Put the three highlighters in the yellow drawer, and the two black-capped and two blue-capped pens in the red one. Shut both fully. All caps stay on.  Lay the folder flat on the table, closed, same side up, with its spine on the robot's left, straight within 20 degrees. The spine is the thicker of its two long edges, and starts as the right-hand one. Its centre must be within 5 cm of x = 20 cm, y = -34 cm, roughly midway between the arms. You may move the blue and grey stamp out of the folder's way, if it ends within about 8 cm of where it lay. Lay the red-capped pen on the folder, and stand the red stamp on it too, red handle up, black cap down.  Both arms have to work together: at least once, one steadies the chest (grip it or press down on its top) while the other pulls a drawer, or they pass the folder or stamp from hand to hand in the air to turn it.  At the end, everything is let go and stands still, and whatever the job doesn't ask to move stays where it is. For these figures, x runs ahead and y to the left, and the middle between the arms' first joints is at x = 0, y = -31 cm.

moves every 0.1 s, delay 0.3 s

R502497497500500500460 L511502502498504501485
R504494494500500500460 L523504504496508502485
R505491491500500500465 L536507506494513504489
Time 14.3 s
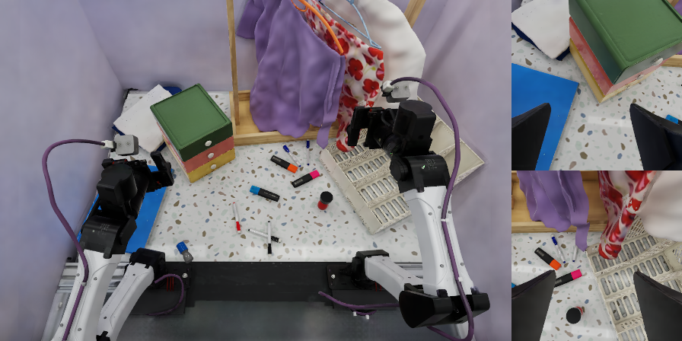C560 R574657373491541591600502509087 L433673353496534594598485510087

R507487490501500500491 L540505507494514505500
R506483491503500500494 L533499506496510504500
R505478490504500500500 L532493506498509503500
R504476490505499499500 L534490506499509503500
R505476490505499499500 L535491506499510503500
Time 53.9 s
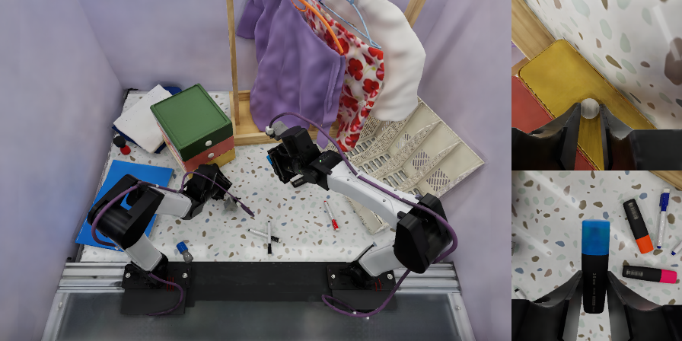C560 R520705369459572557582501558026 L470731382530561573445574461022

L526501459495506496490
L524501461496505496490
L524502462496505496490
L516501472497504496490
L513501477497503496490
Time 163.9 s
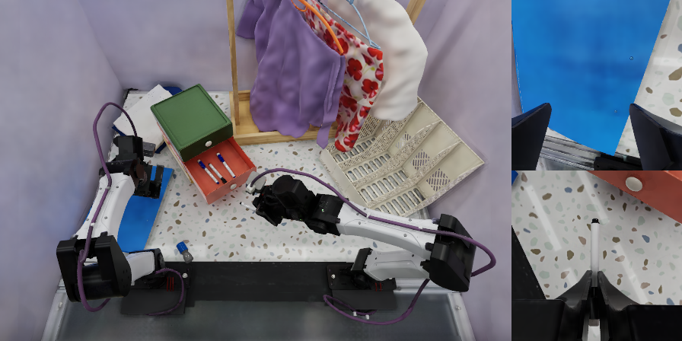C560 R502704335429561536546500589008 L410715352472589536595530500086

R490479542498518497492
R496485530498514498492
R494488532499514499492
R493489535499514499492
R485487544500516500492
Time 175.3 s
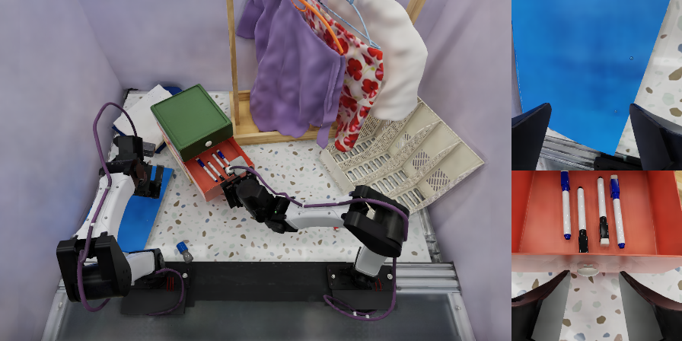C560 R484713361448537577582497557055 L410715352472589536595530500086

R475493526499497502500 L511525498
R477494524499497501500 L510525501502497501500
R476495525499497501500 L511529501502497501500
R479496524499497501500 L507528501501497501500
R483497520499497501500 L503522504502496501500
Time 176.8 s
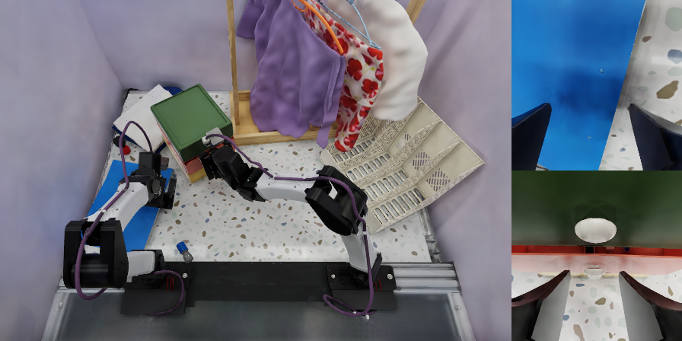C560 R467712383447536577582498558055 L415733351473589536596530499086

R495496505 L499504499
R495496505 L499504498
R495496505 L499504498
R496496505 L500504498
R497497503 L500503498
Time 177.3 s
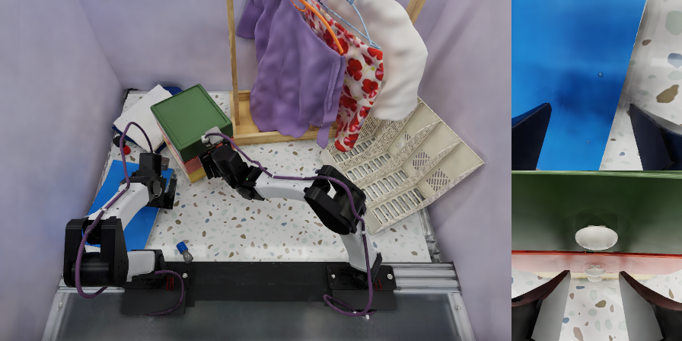C560 R466712383446536576581498558055 L415734352473589536596530499086

R498498501
R498498501
R498498501
R499498502
R499498502
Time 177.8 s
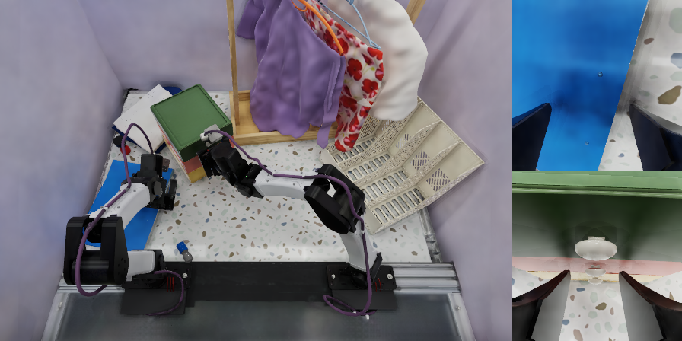C560 R465712384445537575581499559055 L415735351472589535595530500086

R499498501
R499498501
R499498501
R499498501
R499498500
R499498500
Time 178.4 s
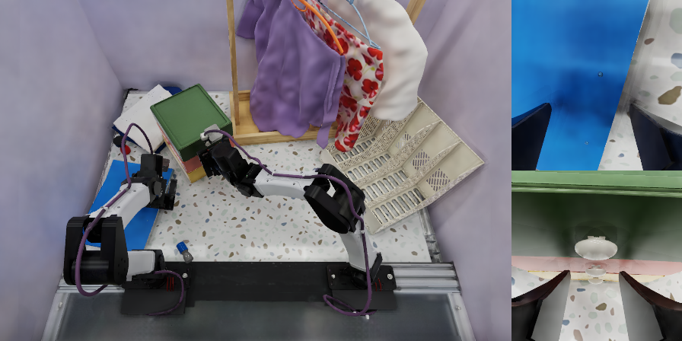C560 R465712384445537575580499560055 L415735351471589535595530501086

R499498500
R499498500
R499498500
R499498500
R500498500
hold
R506498489501499500500 L493501502496499500500
R512498477502497500500 L487503503491497500500
R510498468506490499500 L479503504486496500500
R507494463508484496500 L473503505481495500500
R495485463512477497510 L471503502478495500500
R489482464513474497510 L470503499477496500500
R487487465513473496507 L471502497477496500500
R486492465513473495500 L471501494478497501500
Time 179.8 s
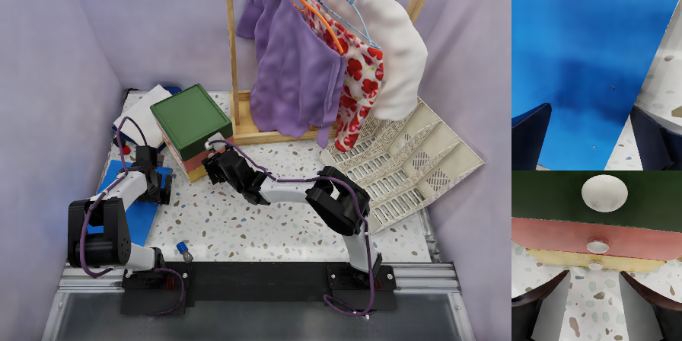C560 R467715379440534572576495565057 L410736354470592525595530503086

R483493464514472495500 L475501492481498501500
R481495464514472495500 L479500492483499502500
R480496464514471496500 L481499491488499503500
R479500465513472496500 L481499491490500504500
R478506465513472495500 L481492491493500505500
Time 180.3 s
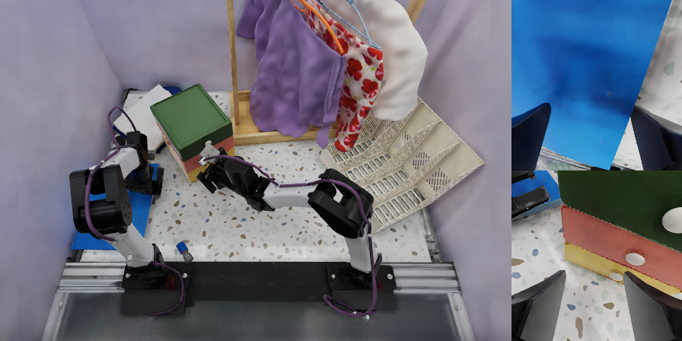C560 R461710371421524557554482582065 L403737356473596505596527503087

R477513465513472494500 L480485491493500505500
R476516465513471494500 L479478491493500505500
R475512465513471495500 L479472493494500506500
R475507466514472497500 L478467494494501506500
R475505466514472498500 L478465494495501507500
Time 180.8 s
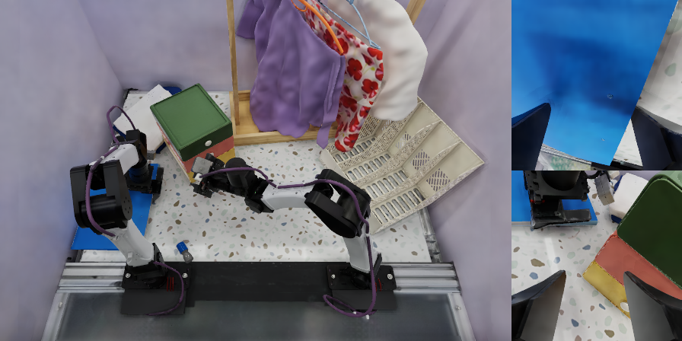C560 R453707363408517534527465590065 L403737356475597501597525503087

R476507465514472499500 L477462494496501507500
R477511464513472498500 L477460495497501507500
R479514463513472498500 L477459496498501508500
R479513462513472498500 L477460496499501508500
R481514461513472499500 L479468496499501508500
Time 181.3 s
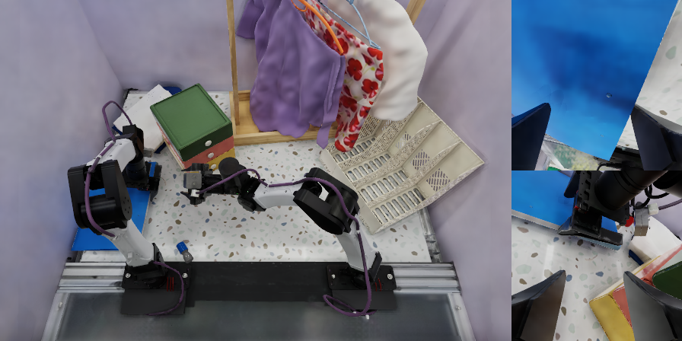C560 R443707356401512508501449586065 L403732356476597497597524502088

R482516461513472499500 L480474496499501507500
R484520461513472498500 L481479497498501507500
R485522461512472498500 L481481498499501507500
R486524461512472498500 L481481498499501507500
R487525461511472498500 L481482498499501507500
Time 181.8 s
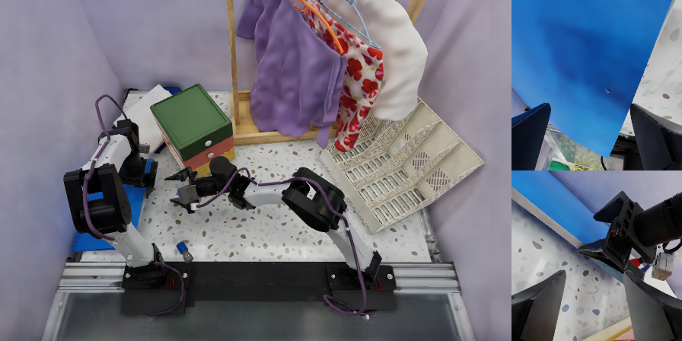C560 R434707348402508481481432570065 L402726355476597496597524502088

R488527461511473498500 L482484498499501507500
R489528461510473498500 L483487498499501507500
R490529460510473499500 L483487498499501507500
R491530460509473499500 L483487498499501507500
R492531459508474500500 L484489498499501507500
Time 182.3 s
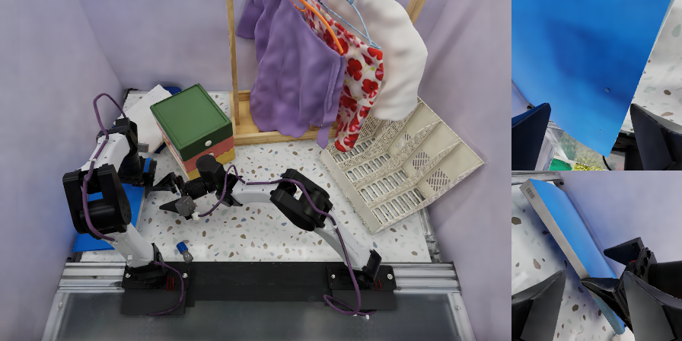C560 R426708340411507455470416546065 L401724355476597496597524502088

R494532459507475500500 L485491498499501507500
R499529466504480497500 L485491498499501507500
R502528468502482497500 L485491498499501507500
R503526470501484496500 L485491498499501507500
R503524472500485497500 L485492498499501507500
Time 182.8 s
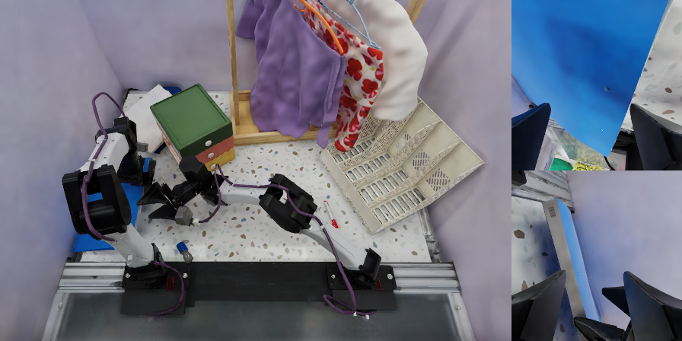C560 R419711331425507434472406521065 L401723355476597496597525501088

R504524475498488494500 L485492498499500507500
R505524476497489493500 L485492498499500507500
R505523477497490492500 L485492498499500507500
R505521478497490493500 L485492498499500507500
R505522478497491492500 L485492498499500507500
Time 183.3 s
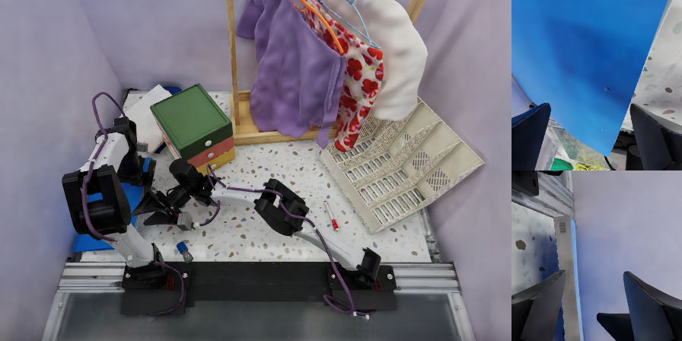C560 R417714325435508425479403509065 L401723355475597496597525501088

R506523477496491492500 L485492498499500507500
R506523477496491492500 L485492498499500507500
R507522480495492491500 L485492498499500507500
R507520483494493490500 L485492498499500507500
R508519485494495489500 L485492498499500507500
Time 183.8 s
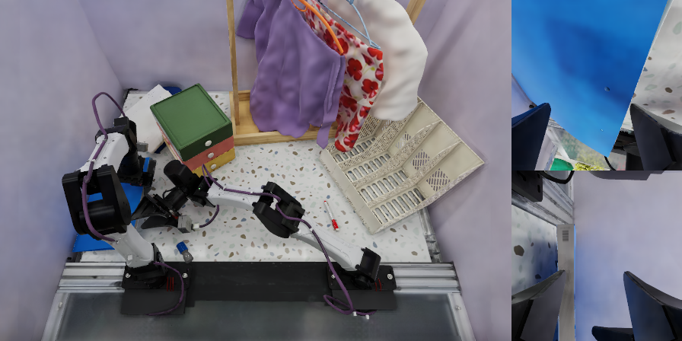C560 R416714323439508421484401502065 L401723355475597496597525501088

R508517486494495489500 L485492498499500507500
R508517486493496488500 L485492498499500507500
R508516487493496488500 L485492498499500507500
R507516488493497489500 L485492498499500507500
R507516490494497489500 L485492498499500507500
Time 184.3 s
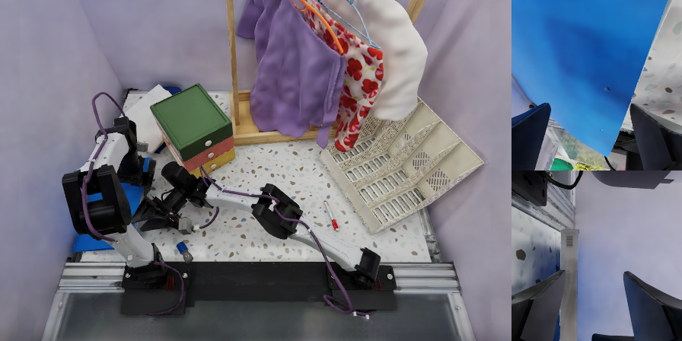C560 R415716321442508419485401500065 L401723355475597496597525501088

R506514494495499491500 L485492498499500507500
R505512497496500492500 L485492498499500507500
R503508500498500495500 L485492498499500507500
L485492498499500507500
R499496502 L485492498499500507500
